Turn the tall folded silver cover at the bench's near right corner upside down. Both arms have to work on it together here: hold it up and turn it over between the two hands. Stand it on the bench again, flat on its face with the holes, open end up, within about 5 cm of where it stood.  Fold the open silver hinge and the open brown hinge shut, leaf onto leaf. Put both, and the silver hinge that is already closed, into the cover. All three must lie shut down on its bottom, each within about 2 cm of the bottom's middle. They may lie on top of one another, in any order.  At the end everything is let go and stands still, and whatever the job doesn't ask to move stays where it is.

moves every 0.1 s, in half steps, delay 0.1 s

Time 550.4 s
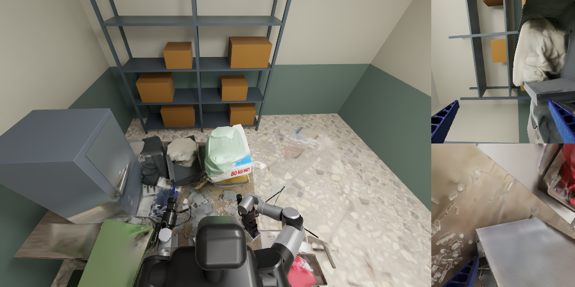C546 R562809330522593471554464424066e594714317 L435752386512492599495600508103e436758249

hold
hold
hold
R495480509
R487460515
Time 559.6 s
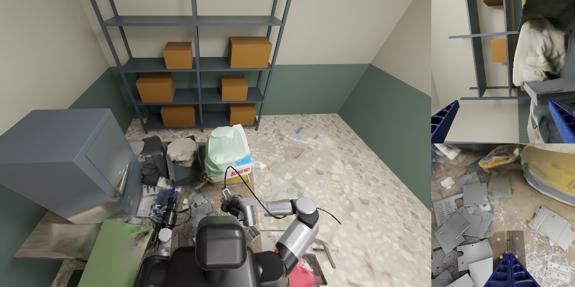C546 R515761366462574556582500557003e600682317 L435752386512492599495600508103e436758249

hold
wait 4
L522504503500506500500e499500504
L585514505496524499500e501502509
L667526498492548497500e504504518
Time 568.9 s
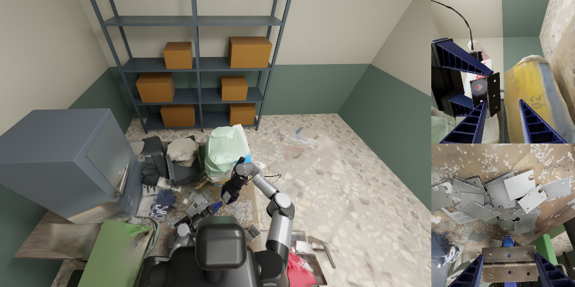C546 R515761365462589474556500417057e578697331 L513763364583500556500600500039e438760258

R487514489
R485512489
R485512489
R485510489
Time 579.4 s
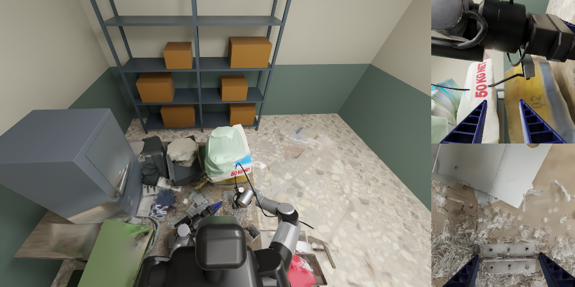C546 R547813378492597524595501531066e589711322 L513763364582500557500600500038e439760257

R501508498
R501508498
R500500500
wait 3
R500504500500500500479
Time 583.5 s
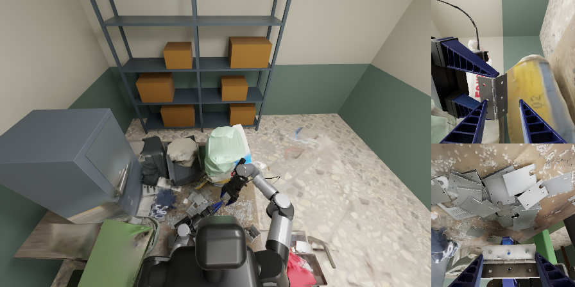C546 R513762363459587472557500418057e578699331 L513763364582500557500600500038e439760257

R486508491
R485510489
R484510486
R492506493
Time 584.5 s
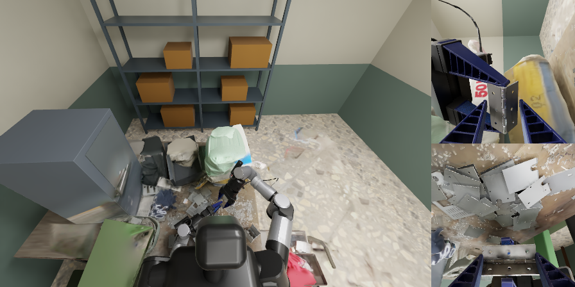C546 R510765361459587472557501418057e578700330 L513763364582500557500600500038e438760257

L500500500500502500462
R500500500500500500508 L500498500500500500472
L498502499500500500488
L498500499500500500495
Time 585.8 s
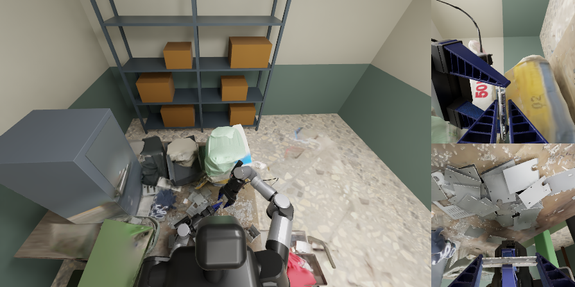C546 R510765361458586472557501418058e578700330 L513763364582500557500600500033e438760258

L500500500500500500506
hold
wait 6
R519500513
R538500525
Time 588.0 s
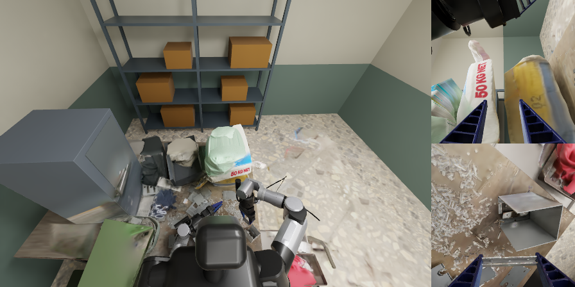C546 R556783338520594473553466422058e592695323 L513763364582500557500600500038e438760258

R517510487501498492490
R506504494
hold
hold
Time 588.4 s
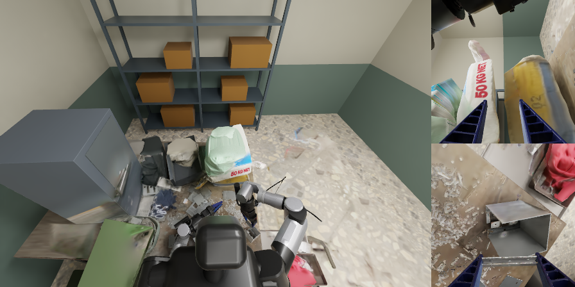C546 R558784337524593473553465423058e593696323 L513763364582500557500600500038e438760258

hold
R506526494
R511552487
R514572475
R514578475
R516570476
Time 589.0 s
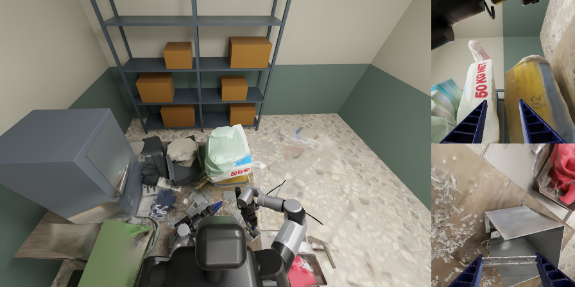C546 R560797333524594474553465423058e594701321 L513763364582500557500600500038e438760258

R516560478
R512548483
R509540484
R502520494498498499514
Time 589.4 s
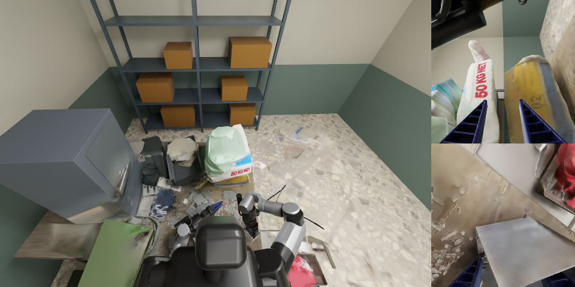C546 R563807330524593473553465423058e594706320 L513763364582500557500600500038e438760258

R497506503498498499509
R496498505500500500505
hold
hold
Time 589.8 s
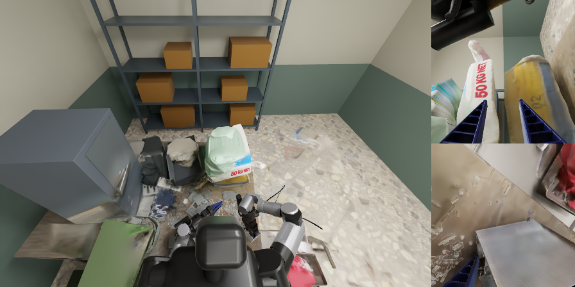C546 R563808330524593473553464423066e593707320 L513763364582500557500600500038e438760258

hold
hold
R492480512
R487460521
R477428530
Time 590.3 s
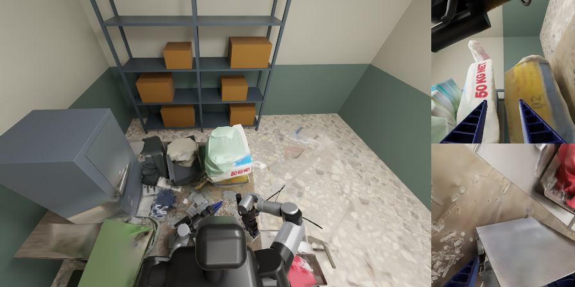C546 R561804332524593473553464423066e593704321 L513763364582500557500600500038e438760258

R475404532
R470404528
R468416519
R453440495499500504500
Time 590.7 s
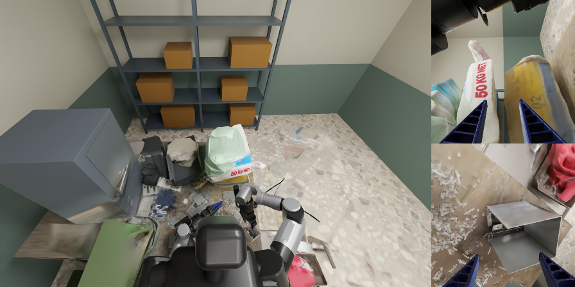C546 R556785336524593472553464423066e591698324 L513763364582500557500600500038e438760258

R439458480498500506500
R447476474496500505500
R459484482
R482494492
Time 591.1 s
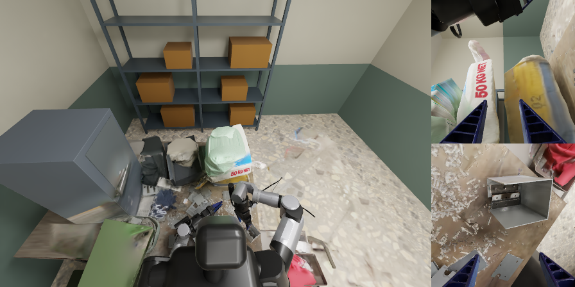C546 R547779333521593471553464423066e589695326 L513763364582500557500600500038e438760258

R492498497
hold
hold
R514510496504500512460
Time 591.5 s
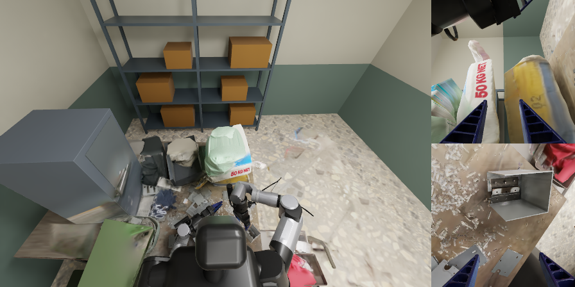C546 R545779332521593471553464423066e591695324 L513763364582500557500600500038e438760258

R529518495510502522460
R546526490514504528460
R546530488517502533466
R545536485513502530479
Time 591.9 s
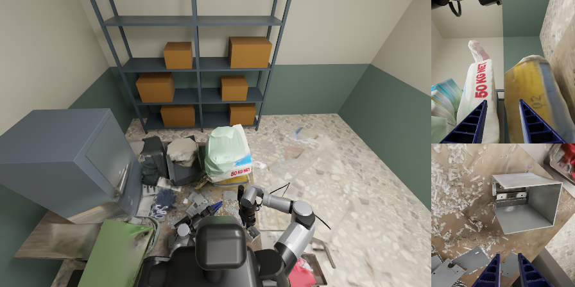C546 R552783331501598480558483420004e603693314 L513763364582500557500600500038e438760258

R540542486512502527500
R525560483509502518500
R513576479505502510500
R501582477502500507500
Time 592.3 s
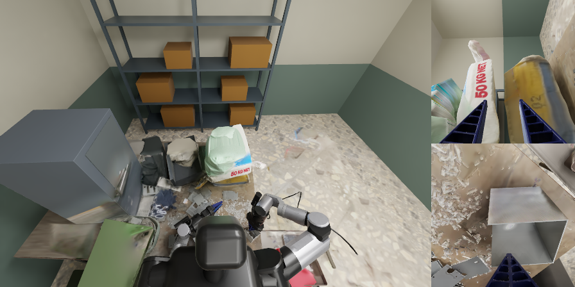C546 R557795329487598487559498419000e612693303 L513763364582500557500600500038e438760258

R502582482
R498562487
R499544489e497534495
R499522496e500520494
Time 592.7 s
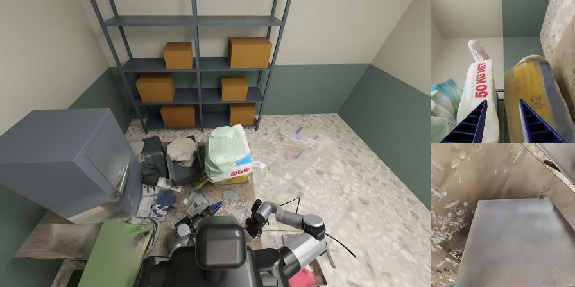C546 R557808326486598488558498419000e611700303 L513763364582500557500600500038e438760258

R499508497
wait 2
R499502502
R499504502501500503500
R499506502
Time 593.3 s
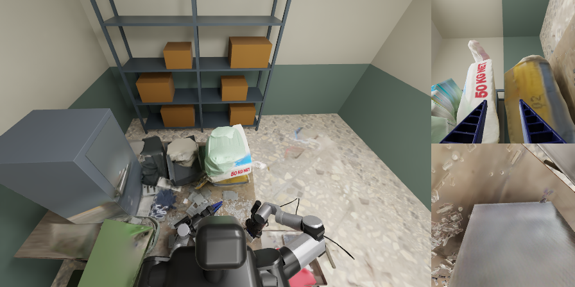C546 R557809326485598488559499419000e611702302 L513763364582500557500600500038e438760258

R500506500
R500506500
R499506497
R501506498
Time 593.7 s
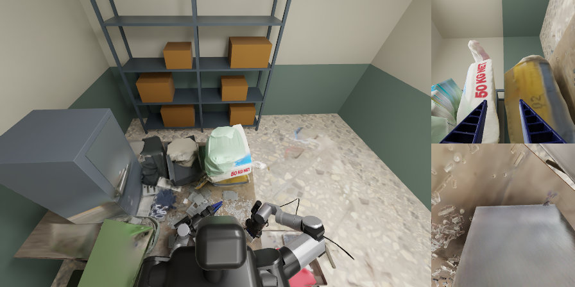C546 R557810326485598488558499419000e611703302 L513763364582500557500600500038e438760258

R501506498
R501506498
R500500500
hold
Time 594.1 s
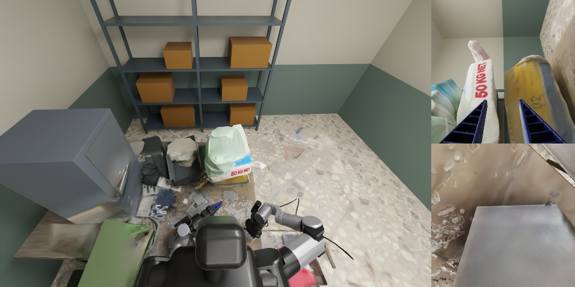C546 R557810326484598488558499419000e611703302 L513763364582500557500600500038e438760258

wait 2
R502502501
R506502502
R508500503
R509500505
R509502505
R509502505
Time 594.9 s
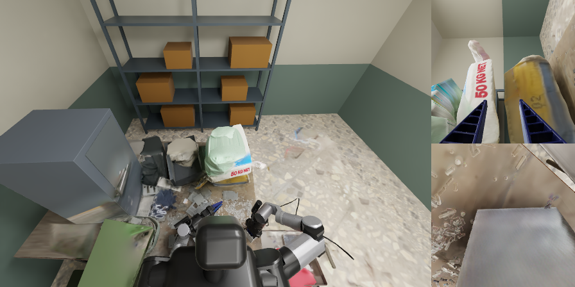C546 R558810327484598488558499419000e611703302 L513763364582500557500600500038e438760258

R507500504
R505500504
R504502501
hold
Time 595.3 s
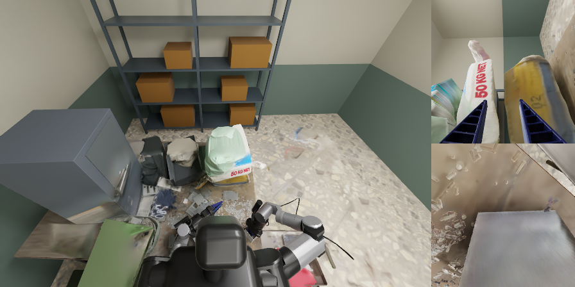C546 R558810327484598488558499419000e611703302 L513763364582500557500600500038e438760258

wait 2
R503500503
R505500504
R505496504
R504492501
R499468502
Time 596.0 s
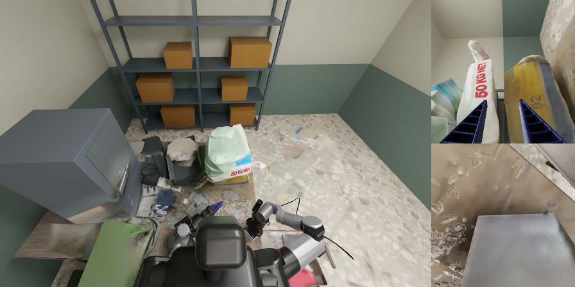C546 R560810328485598488558499419000e611701302 L513763364582500557500600500038e438760258

R494444500
R491414510501498498500
R489394513497498495500
R475404519496498488540
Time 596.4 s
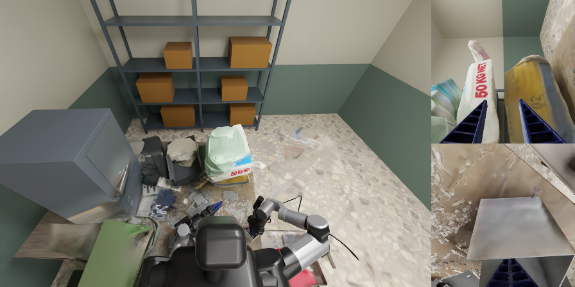C546 R559797328487598486558496419000e612696303 L513763364582500557500600500038e438760258

R465424516492496479540
R443444513485494468540
R432456513480494458536e386540614
R442470510483492467523e395528589
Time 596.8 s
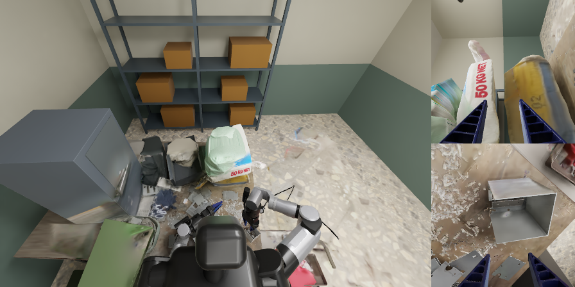C546 R550781330512596475556473422056e601695315 L513763364582500557500600500038e438760258

R461480510490496480510
R486492504496500488500
R494498500
hold
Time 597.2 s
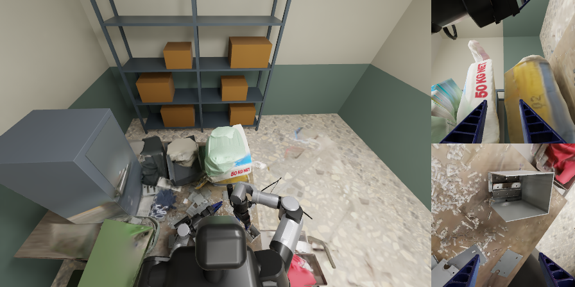C546 R545779332521594471554465424065e589698325 L513763364582500557500600500038e438760258

hold
hold
hold
hold
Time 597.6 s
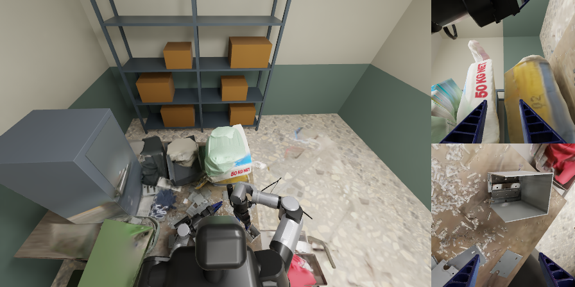C546 R545779332521594471554465424065e589698325 L513763364582500557500600500038e438760258

hold
hold
hold
hold
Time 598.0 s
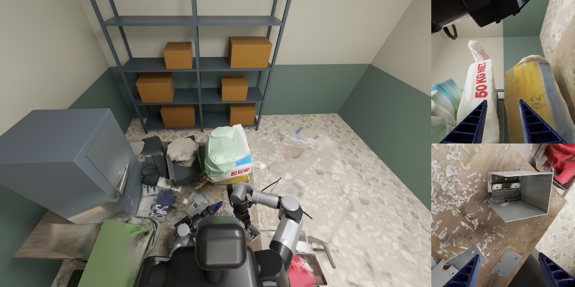C546 R545779332521594471554465424065e589698325 L513763364582500557500600500038e438760258

hold
hold
hold
hold
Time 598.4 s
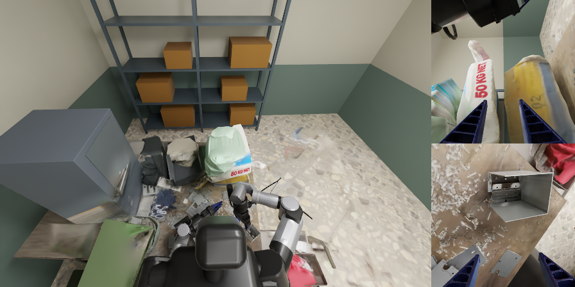C546 R545779332521594471554465424065e589698325 L513763364582500557500600500038e438760258

done
